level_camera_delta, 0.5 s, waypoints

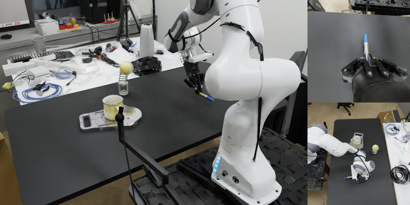R 238 630 1208, 32 85 -43, -81 1 -58, 17. Camera 683, 0 50 87, 100 0 0

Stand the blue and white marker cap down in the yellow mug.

R500487493499499501483
